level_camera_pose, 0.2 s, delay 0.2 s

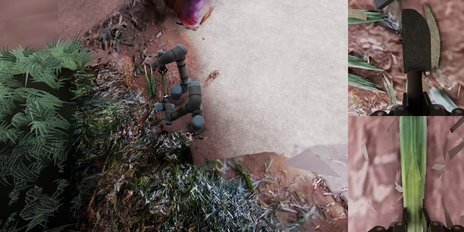R -139 1967 1399, 4 94 -34, -99 0 -13, 23. L -195 1871 913, -16 86 48, 18 51 -84, 22. Camera 1993, 0 92 39, 100 0 0
R465992600504594466401500487023 L451968478484586548518551416022

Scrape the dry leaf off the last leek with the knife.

R463990599504594466401500489000 L450969490485586549514551415000
